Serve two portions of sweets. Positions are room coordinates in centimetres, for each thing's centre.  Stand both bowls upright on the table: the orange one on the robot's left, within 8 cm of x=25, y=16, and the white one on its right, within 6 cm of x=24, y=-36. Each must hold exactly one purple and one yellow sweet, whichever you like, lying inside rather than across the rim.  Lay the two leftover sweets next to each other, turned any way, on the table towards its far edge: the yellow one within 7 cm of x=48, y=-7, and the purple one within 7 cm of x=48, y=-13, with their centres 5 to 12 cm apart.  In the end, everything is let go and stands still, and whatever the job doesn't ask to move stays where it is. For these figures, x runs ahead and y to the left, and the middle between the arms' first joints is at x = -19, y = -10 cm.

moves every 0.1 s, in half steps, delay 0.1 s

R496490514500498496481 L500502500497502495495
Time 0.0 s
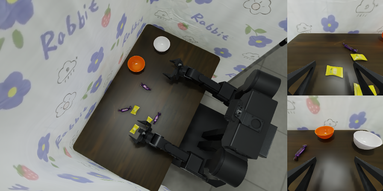C575 R541802379419537545548500587099e651800331 L486804279420537547551500586100e585800210

R494484526499496489481 L498506496494502489495
R476464564500490479469 L497506495487504480491
R468454595503488469482 L494502494481508474495
R465458622507490464470 L489488492479510475492
R466478617504488461482 L488488491478510473495
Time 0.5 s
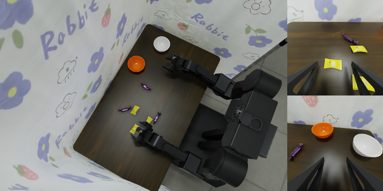C575 R535796391426556536539492592051e642796348 L489810278435562544555499584087e580800210

R470504608502490462490 L491490496479508475500
R472514602503492464500 L490492494479508479500
R481524572500496475500 L491498496485506485500
R490524551500498484500 L489500492491504491500
R500520525500500491500 L492504493494502494500
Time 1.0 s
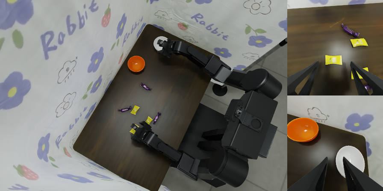C575 R528797409438571533529482594039e630786369 L489809278450577539560499580084e570798211

R505516513 L490502494
R503500510 L490498494
R502498508 L492500493
R502498508 L492500493
R502498508 L492500493
R502498508 L493498495
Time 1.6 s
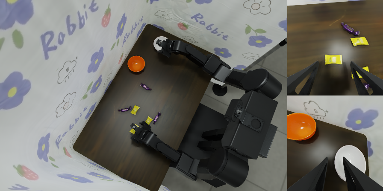C575 R528799411440573533528481594039e629785370 L489810278452579538560499580084e569798211

R503498505 L495498498
hold
hold
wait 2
R500524504 L495522503
R499546507 L490542508
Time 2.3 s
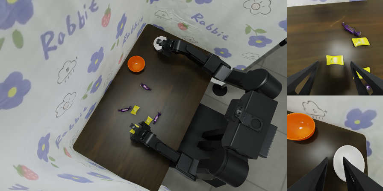C575 R528799412439572533528481594039e629784370 L488810278451579538560500580084e568798210

R504562507497500495500 L493556504497498499500
R508564502497498495500 L496552505
R506548499 L503540505
R510536497 L506534503
R509524495 L508524502
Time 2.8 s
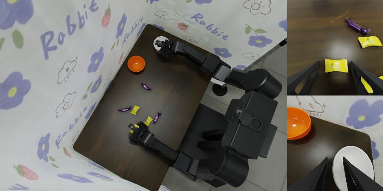C575 R527807414438572532528482594039e629784370 L485819279450578537560501580084e568798211

R509520495 L511524503
R510520492498500496460 L509518504
R509518495500500496460 L509518504
R508518493500500496474 L511518503500500496460
R508516493498500496494 L511518503500500496460
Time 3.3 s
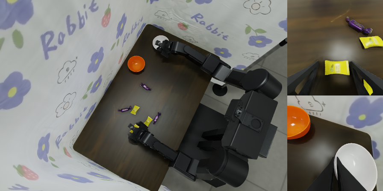C575 R527808414439572533528481594006e629784370 L485820280449577538560501580078e568798211

R507514492499500498495 L508518498500498496460
R505512493499500498495 L505518493498496496460
R506512494499500498495 L505518493498496496460
R505510497 L505518493498496496460
R505510497 L505518493
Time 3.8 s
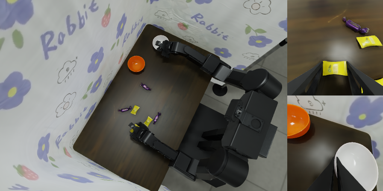C575 R527808414438571533528481594005e630785370 L485820281450577539562501579061e567798212

R505510497 L505518493
R506510499 L505518493
R506510499 L507518492
R504510500 L507518492
R504510500 L505518493
R504510500 L505518493
R504510500 L508518493
R503488501 L503490496499498498490
R501468502500500500495 L498462501500498500490
R503444469 L486440544502504504490
R505420438499502507495 L470422590506510506490
R502418405502504512495 L459432632506516506490
R492426386504504516495 L466464649504520500490
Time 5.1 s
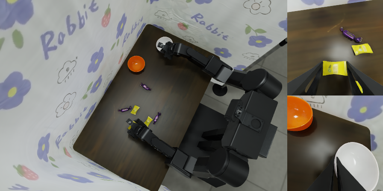C575 R533805407445577534530480593005e633787366 L481810288450577539564503577061e560796217

R496448372503504514495 L474502647502522495490
R501464374502502512495 L471510642502520495490
R501472383502502512495 L470514640500520496490
R501476394502502512495 L472518643500522496490
R495480425501500511495 L476526634497518495490
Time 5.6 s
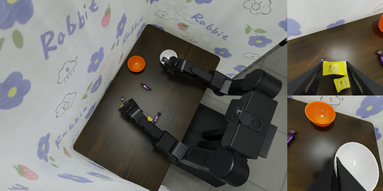C575 R538802381446575539537480591005e636796349 L471806321457576549576502564061e541788239

R491480450501498511495 L480534621496514493490
R488474482503500510495 L495534590497510495490
R486470492502498508495 L503534560496508493490
R484470495502498508495 L510524531497504495490e488482520
R481468499503498510495 L514518517
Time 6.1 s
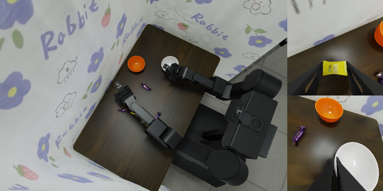C575 R540804372446575539538481590005e638799342 L464811341462577551582502558061e530777254

R481468499503498510495 L512502514
R483468498503500510495 L507494512
R487476498502500508495 L507494512
R488482500 L506494511
R492488502 L505494509
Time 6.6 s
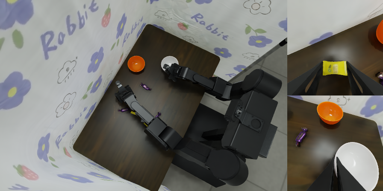C575 R539802372444573539538481590005e637799342 L465813342463578550582502557061e530776255

R493490504 L507496508
R496494502 L506498506
R498496501 L504498507
hold
hold
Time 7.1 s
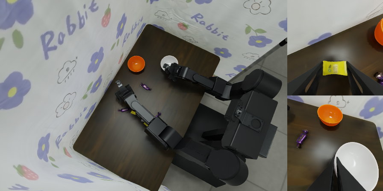C575 R538801372443573539538481590005e637799342 L466812343464578551582501557061e530776255

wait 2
R498520501 L502516499
R497540499 L503534501503502501490
R504554498 L505544497
R509558495498500492495 L507554492495500496490
R513546495498500492495 L508540493495500496490
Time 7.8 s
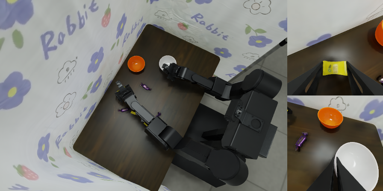C575 R535803373440570540539481590005e636799342 L465815344462575554582501557061e530776256

R515538494498502492495 L509528495495502496490
R512528493497502495531 L506514499497502499514
R510524492497500495532 L504510498497500499514
R512524493497500495525 L505510497497500499513
R513524495497500495506 L505510497
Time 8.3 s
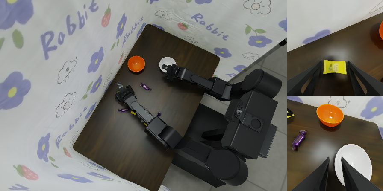C575 R536805373441570540539481590033e637799341 L466818344464576553583500556072e530776256

R512526493497500495500 L504510498e494496494
R511522496 L503510496e494496494
R505512497 L498506492
R502492499501500502500 L490482490
R500478500503498505500 L490462490
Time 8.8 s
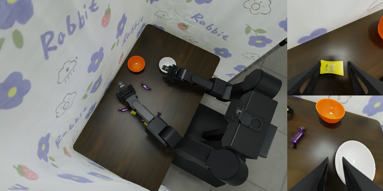C575 R537808372443572540539481590036e638799340 L468819345465578552583500555073e530776256

R504454498500498512500 L497438465503486501500
R510436497496498518500 L502428437504472503500
R514440501488500520500 L512448418505460504500
R515458503479500521500 L521480411503454501500
R513472507484502513500 L526490419504454500500
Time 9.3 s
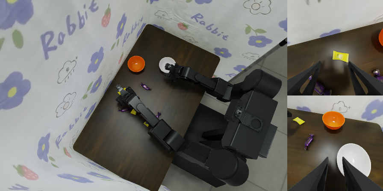C575 R537799369434568532538493592036e639799340 L468808332454579541568502573073e536782251

R512480509492502507500 L527490425505454502500e545536470
R506484506496502505500 L531494437506460499494e538528474
R504490507 L531504440503468501494
R503492505 L524512452504476498492
R504492507 L520516466504486498500
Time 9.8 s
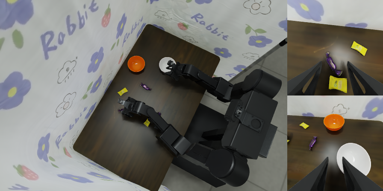C575 R538797370431567528539501592036e640799339 L471808313442578522536501593067e546790245

R504492507 L514506488
R503494505 L511502499
R502496504 L509500504e496500493
L509502504e496500493
L507500505
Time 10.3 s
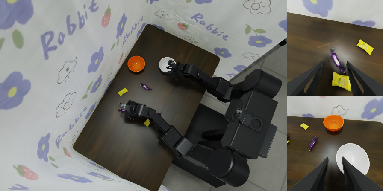C575 R539796370431566529539501592036e640799339 L473809309441578519530500595064e549792244

hold
hold
L503504496
L503504496
L502504499
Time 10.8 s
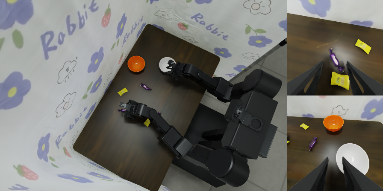C575 R539796370431566529539501592036e640799339 L473809310441578520531499595064e549792243

hold
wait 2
L494520501499488498492
L487542505497476499492
L490554515495476496500
L500548530500482491500
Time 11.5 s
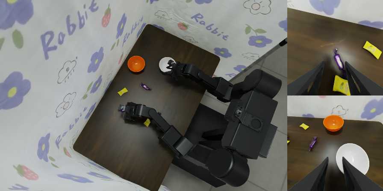C575 R539796370431566529539501592036e640799339 L471815307439578512521501598055e549792244

L496520525501490497500e483486528
L494510517e479488507
L495506512
L494510501
L494512501
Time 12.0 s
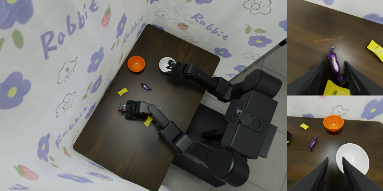C575 R539796370431566529539501592036e640799339 L472820311439579509514500599055e548790249

L495514498
L497514499498500496460e485494494
L499514498498500496460e485494494
L501514502496504497460
L504508507498502496478
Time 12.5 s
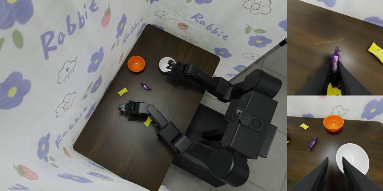C575 R539796370431566529539501592036e640799339 L470820310438578509513499599021e546790248

L504508507498502496481
L504508507498502496481
L504508507498502496481
L504508507
L504508507
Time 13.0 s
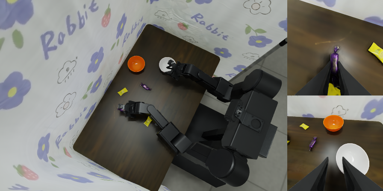C575 R539796370431566529539501592036e640799339 L470820310438578509513500599019e546790248

L504508507
L504510507
L506510506
L506510506
L504508507
L504508507
L502484504
L501462502499500498490
L502440537500518504490
L501424572504536507490
L503434592504548507490
L497442598506550506490e448464510
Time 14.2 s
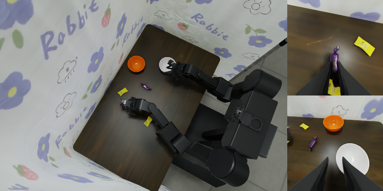C575 R539796370431566529539501592036e640799339 L474815319444581518531501595019e543788248

L499462590503550505490e448462508
L495476583499552507490
L500492582497552504490
L500500582497550504490
L499504581499544503490
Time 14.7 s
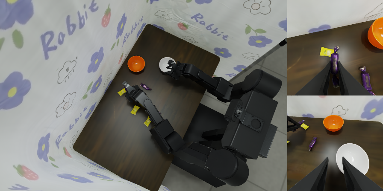C575 R539796370431566529539501592036e640799339 L478809343459579546573499568019e533780252

L501510580498540501490
L504514564497528499490
L509510554497516499490
L510502535499508498490
L507496521
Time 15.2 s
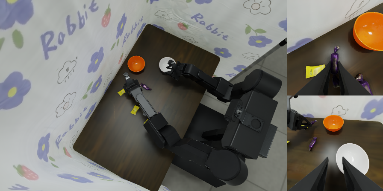C575 R539796370431566529539501592036e641799339 L478814356471579554588500547019e526770259

L503484519
L504480520
L504478520
L505482518
L503492510
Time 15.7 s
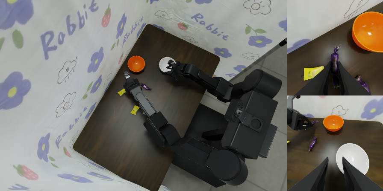C575 R539796370431566529539501592036e641799339 L478813357472579554589500546019e526769261

L502496504
hold
hold
L498516501
L498532501503500501490
L501540497
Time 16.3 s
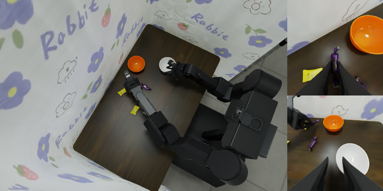C575 R539796370431566529539501592036e641799339 L478813359471578556589500546019e526769262

L503542494
L504530495
L505520497
R482494501502498499500 L504510498498500501514
R467486502504496498500 L504508498498500501513
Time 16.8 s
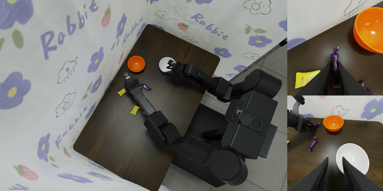C575 R539796370431566529539501592036e639799340 L478818359472578556588499547020e526769262

R422482507506492494500 L504488498502502504512e493500488
R386480508510488492500 L504468500506502503500e493504479
R362492507509486491500 L502426471512494509500
R362508503508486486500 L494404430515482510500
R363528496507484484500 L506410394517478511500
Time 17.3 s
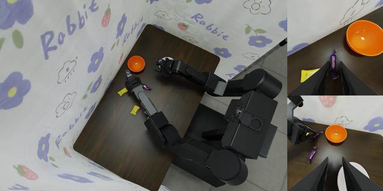C575 R519791374433568529532492594036e621795349 L480808358468575558587499549031e527771259

R364534497510484485500 L514424380516474512500
R378544499508488486500 L522430374516472512500
R388550496506488485500 L522436371514472513500
R422546491502492487500 L521446365511470512500
R449536490501496490500 L521456360510468510500
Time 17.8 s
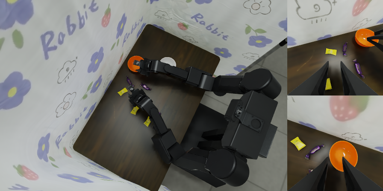C575 R490798376435571528521482596036e598784355 L483792330448566554572500569031e536785236

R476522486 L524462361510466510500
R487512484 L526466360509466511500
R490498485 L526470360506466511500
R490498485 L525474358506464511500
R490498485 L525478358506466511500
